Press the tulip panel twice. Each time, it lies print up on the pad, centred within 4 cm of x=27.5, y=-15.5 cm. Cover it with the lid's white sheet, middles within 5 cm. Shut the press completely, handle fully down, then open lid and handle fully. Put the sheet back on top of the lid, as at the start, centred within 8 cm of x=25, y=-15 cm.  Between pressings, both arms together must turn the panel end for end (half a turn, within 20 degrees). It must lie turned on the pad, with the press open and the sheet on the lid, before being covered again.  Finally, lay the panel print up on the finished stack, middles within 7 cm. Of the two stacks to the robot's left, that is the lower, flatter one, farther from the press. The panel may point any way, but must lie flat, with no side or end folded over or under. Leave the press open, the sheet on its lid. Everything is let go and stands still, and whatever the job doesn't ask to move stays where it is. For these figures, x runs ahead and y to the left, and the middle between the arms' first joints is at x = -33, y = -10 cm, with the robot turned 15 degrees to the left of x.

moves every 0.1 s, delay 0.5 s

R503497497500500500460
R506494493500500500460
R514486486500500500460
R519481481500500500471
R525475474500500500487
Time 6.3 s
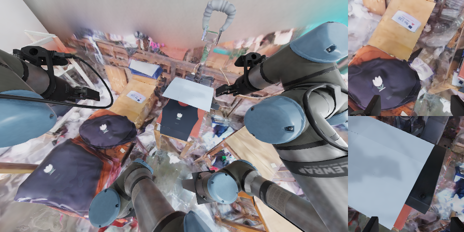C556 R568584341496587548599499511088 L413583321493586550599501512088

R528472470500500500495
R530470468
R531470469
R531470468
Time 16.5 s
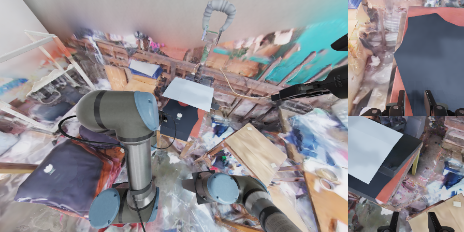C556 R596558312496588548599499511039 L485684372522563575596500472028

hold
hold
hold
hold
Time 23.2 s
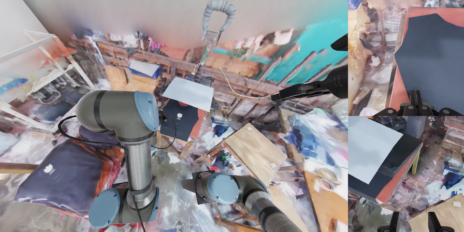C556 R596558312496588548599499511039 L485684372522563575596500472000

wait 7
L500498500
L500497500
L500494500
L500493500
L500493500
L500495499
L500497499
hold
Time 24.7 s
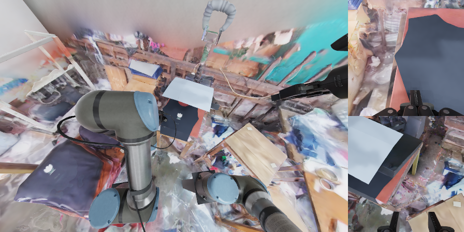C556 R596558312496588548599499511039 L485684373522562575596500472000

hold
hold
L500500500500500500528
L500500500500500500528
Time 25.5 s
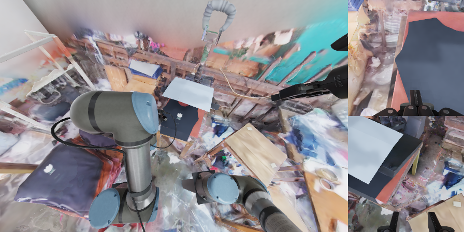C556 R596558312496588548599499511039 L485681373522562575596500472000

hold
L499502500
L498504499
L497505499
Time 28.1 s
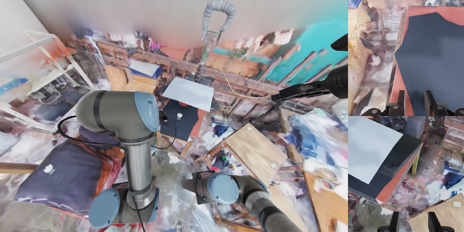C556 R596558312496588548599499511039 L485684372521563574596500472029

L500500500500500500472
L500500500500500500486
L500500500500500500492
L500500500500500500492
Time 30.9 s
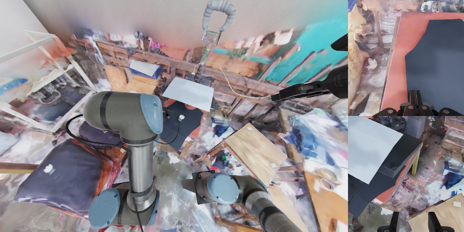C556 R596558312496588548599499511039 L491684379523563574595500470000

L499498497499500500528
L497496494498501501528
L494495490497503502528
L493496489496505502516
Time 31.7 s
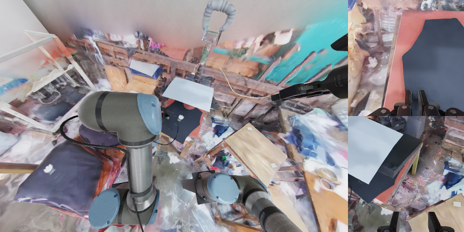C556 R596558312496588548599499511039 L490683378523565573595500469019

L494500491496506502500
L495500493496505502500
L495500493497504502500
L495500493497503501500
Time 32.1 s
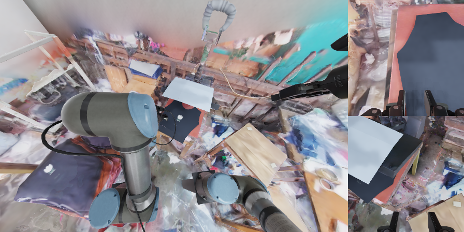C556 R596558312496588548599499511039 L487682374526568568593501463028

L496500494497503501500
L497500495497503501500
L497501495498503501500
L497501496498503501500
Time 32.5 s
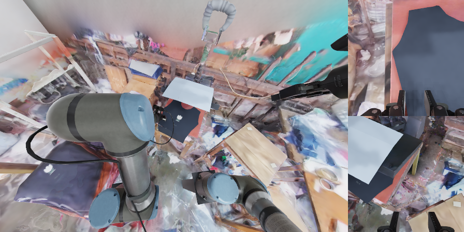C556 R596558312496588548599499511039 L486682372529572563591501458028

L497501496498503501500
L498501497498502501500
L498500498
L498501497499502500500
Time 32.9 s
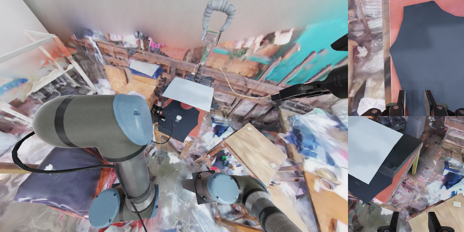C556 R596558312496588548599499511040 L484682370530575559589501454028

L498500497
L498501497498502501500
L499501497
L498501498498502501500
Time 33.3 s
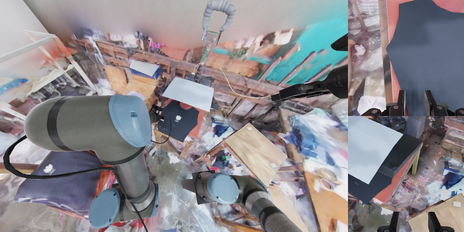C556 R596558312496588548599499511040 L483682368531576557587501451028

hold
L499501498
L499501499
L498501498499501500500
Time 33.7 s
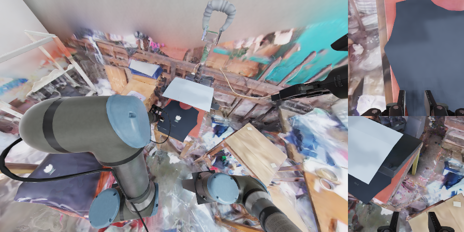C556 R596558312496588548599499511040 L482682367532578555586500449028

L498502497
L498502497499502501500
L499501498
hold
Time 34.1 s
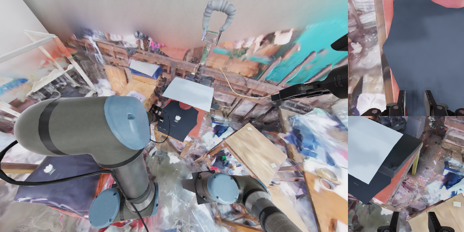C556 R596558312496588548599499511040 L482682367532578553585500448028

hold
hold
hold
hold
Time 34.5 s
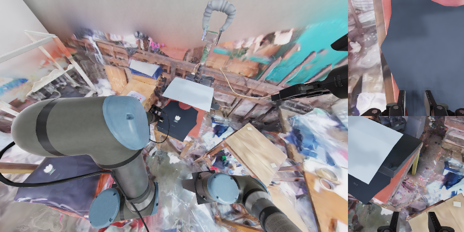C556 R596558312496588548599499511040 L482683366533579552584500446028

hold
L500501500
hold
hold
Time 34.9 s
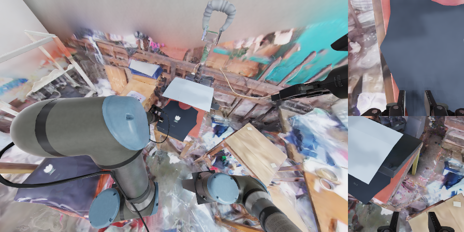C556 R596558312496588548599499511040 L482683366533579552584500446028

hold
hold
hold
hold
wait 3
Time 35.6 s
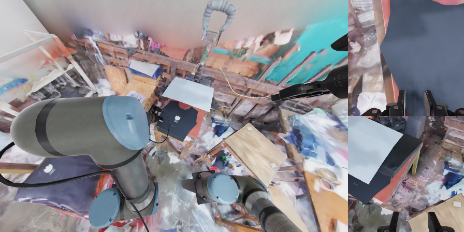C556 R596558312496588548599499511040 L481683366533579552584500446028

L491500493
L476500481
L471499476
L482498485
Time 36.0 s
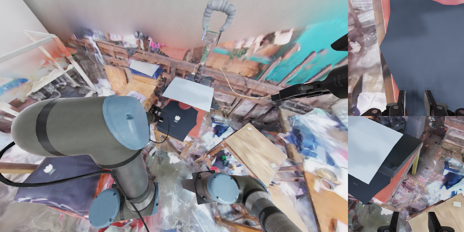C556 R596558312496588548599499511040 L481683366533579552584500446028

L495498496
L501499500
hold
hold
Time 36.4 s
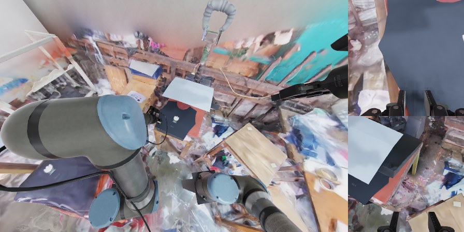C556 R596558312496588548599499511040 L476683362533579552585500447028

hold
L500500500500501500500
L500501500
L499502501
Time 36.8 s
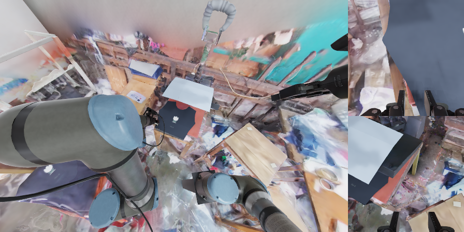C556 R596558312496588548599499511040 L474683359533579552584500447028

L499503501
L499503501
L499503500
L499503500
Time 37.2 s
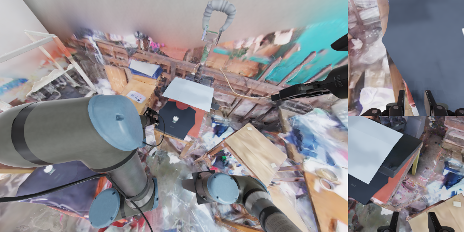C556 R596558312496588548599499511040 L474683359533579552584500446028

L499504500
L500504500
L500504500
L500500500
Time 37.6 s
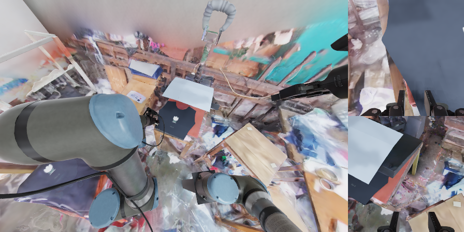C556 R596558312496588548599499511040 L473684360533579552584500446028

L500500500
hold
hold
L500500500500500500472
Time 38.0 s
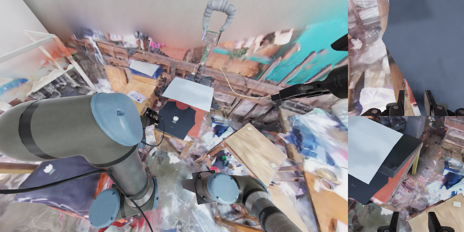C556 R596558312496588548599499511040 L473685360533579552584500446028

L500500500500500500472
L500501500500500500472
L500501500500500500486
L500500500500500500489
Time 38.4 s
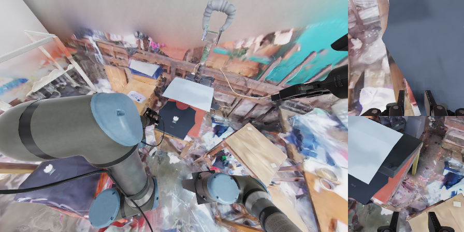C556 R596558312496588548599499511040 L473685360533579552584500446028

L500500500500500500489
L500500500500500500489
hold
hold
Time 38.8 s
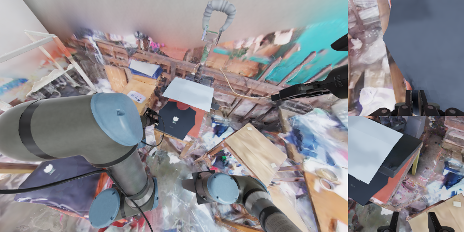C556 R596558312496588548599499511040 L473685360533579552584500446011

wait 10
L500499500
L500498500
L500498500
L500497500
L500497500
L500496500
L501496500
L501496500
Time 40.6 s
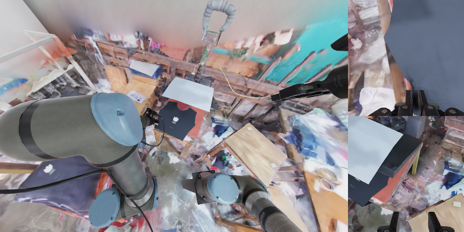C556 R596558312496588548599499511040 L473685360533579552584500446011

L500496500
L500496501
L500496501
L500497501
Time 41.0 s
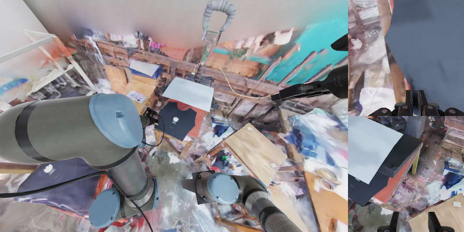C556 R596558312496588548599499511040 L473684360533579552584500446011

L500497500
L500496500
L500496500
L500496500
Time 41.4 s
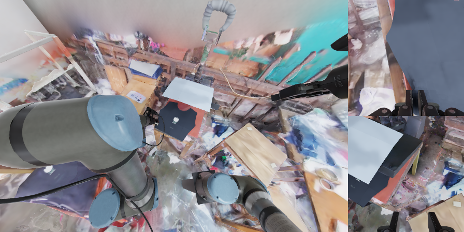C556 R596558312496588548599499511040 L474683360533579552584500446011

L500497500
L500497500
L500497500
L500497500
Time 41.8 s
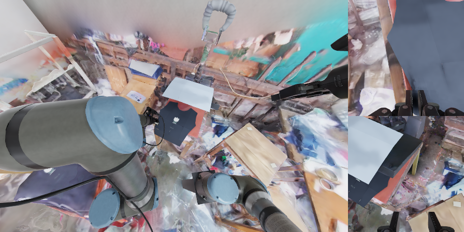C556 R596558312496588548599499511040 L474682360533579552584500446011

L500496500
L500496500
L500496501
L501497501
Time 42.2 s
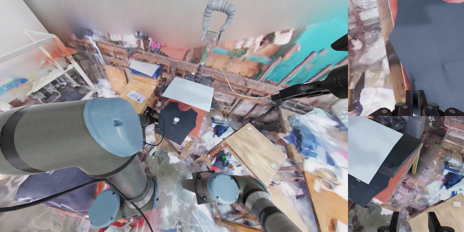C556 R596558312496588548599499511040 L474681359533579552584500446011

L501496501
L500496500
L500497500
hold
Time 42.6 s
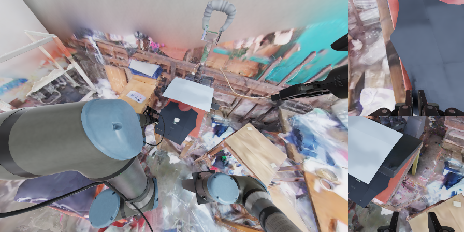C556 R596558312496588548599499511040 L474680359533579552584500446011

hold
hold
hold
hold
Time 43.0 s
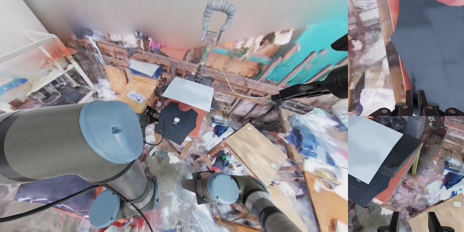C556 R596558312496588548599499511040 L474679360533579552584500446011

hold
hold
hold
hold
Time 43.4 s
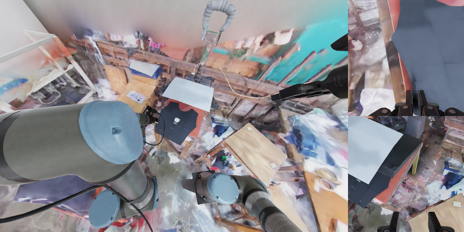C556 R596558312496588548599499511040 L474679360533579552584500446011

hold
hold
hold
hold
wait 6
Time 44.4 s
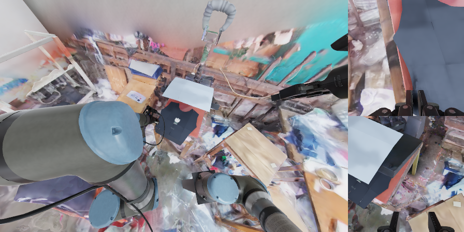C556 R596558312496588548599499511040 L474679360533579552584500446010

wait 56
L500500501
L501500502
L501500503
L501500503
L501500503
L501501503
L501501503
L501501503500501500491
L501500503
L501501503
L501501503
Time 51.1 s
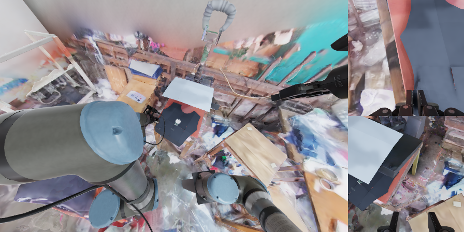C556 R596558312496588548599499511040 L475678361533579552584500446010

L501501503
L501500503
L501500503
L501500503500501500491
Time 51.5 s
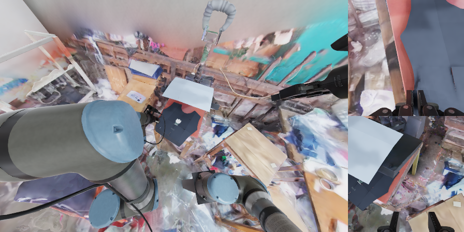C556 R596558312496588548599499511040 L475679361534579552584500445010

L501501503
L501501503
L501501503
L501500503
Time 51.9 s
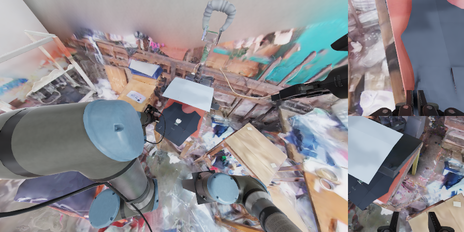C556 R596558312496588548599499511040 L476679362534579552584500445010

L501500503
L501501503
L501501503500501500491
L501501503
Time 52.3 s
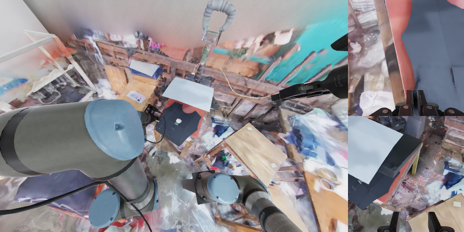C556 R596558312496588548599499511040 L476679363534579551583500444010

L501501503
L501501503
L501500503
L501500503
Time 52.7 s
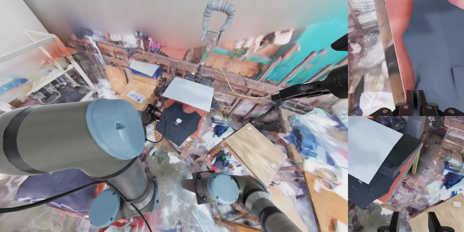C556 R596558312496588548599499511040 L476679364534579551583500444010

L501501503
L501501503500501500491
L501501503
L502500503
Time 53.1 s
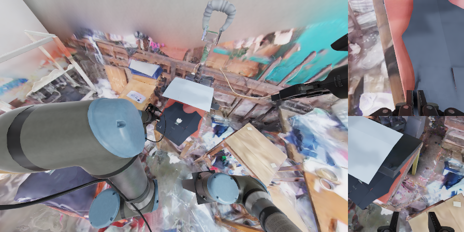C556 R596558312496588548599499511040 L477679365535579551582500443010

L501501503
L501500503
L501501503
L501500503
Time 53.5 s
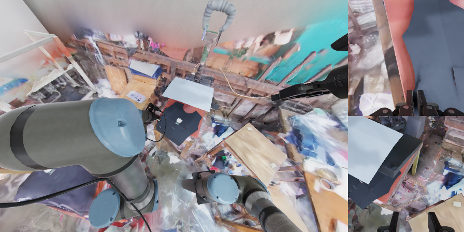C556 R596558312496588548599499511040 L477679366535579551582500443009

L501501502499501500491
L501501502
L501500503
L501500504
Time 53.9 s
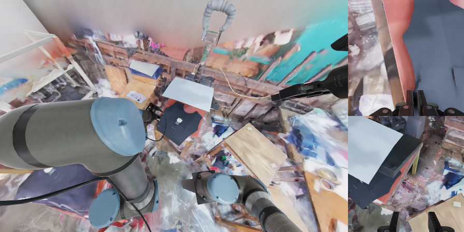C556 R596558312496588548599499511040 L478679367535578551582500443009

L501500503
L501501503
L501500503
L501501503
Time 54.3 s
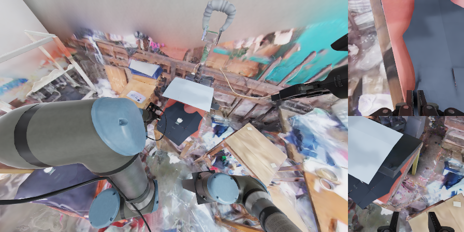C556 R596558312496588548599499511040 L478679367536579550581500442009

L501501503500501500491
L501501503
L501500503
L501500503
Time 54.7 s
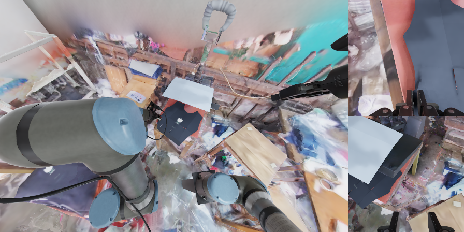C556 R596558312496588548599499511040 L479679368536579550581500442009

L501500503
L501501503
L501501503
L501501503500501500491
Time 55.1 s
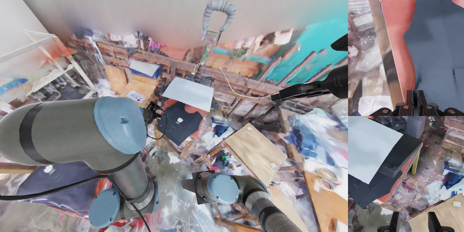C556 R596558312496588548599499511040 L479679369536579550581500441009

L501500503
L502501503
L501501503
L501501503
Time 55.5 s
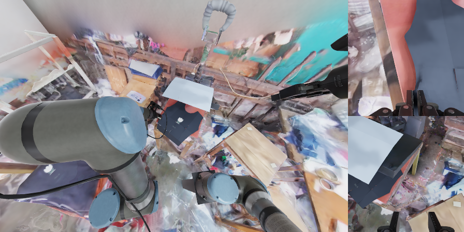C556 R596558312496588548599499511040 L480679370536579550581500441009

L501500503
L501500503
L501500503500501500491
L501501503
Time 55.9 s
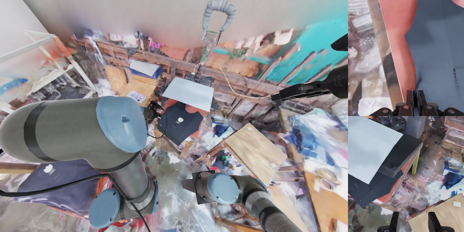C556 R596558312496588548599499511040 L480679371537579549580500440009

L501501503
L501501503
L501500503
L502500503
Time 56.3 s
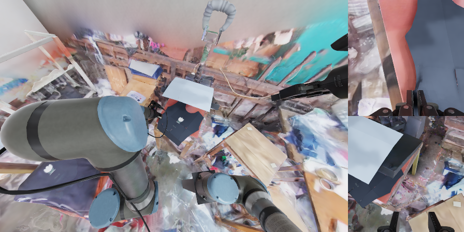C556 R596558312496588548599499511040 L481679372537579549580500440009

L501501503
L501501503500501500491
L501501503
L501500503
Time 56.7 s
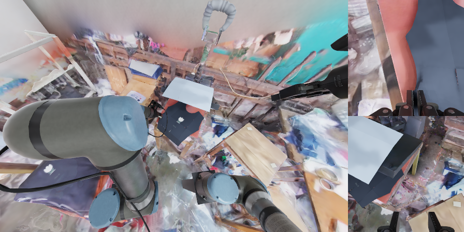C556 R596558312496588548599499511040 L481679373537579549580500440009

L501500503
L501501503
L502501503
L501501503
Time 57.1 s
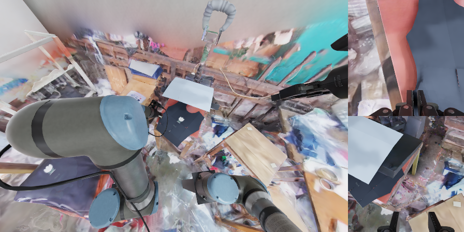C556 R596558312496588548599499511040 L482679374538579549579500439009

hold
L500501502
L501501502
L501501503
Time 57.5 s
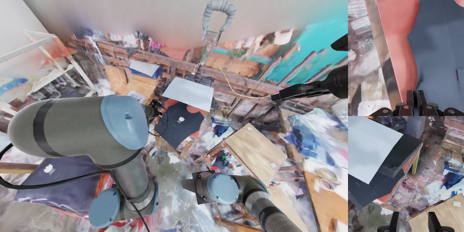C556 R596558312496588548599499511040 L482679374538579549579500439009

L501501503
L501501503
L501501503
L501501503
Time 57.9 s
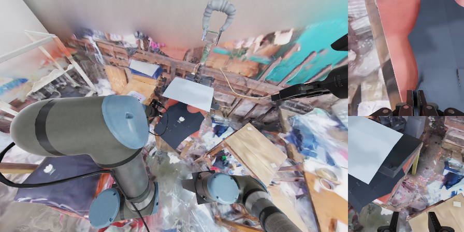C556 R596558312496588548599499511040 L483679375538579549579500439009

L501501503
L502501503
L501501503
L501501503
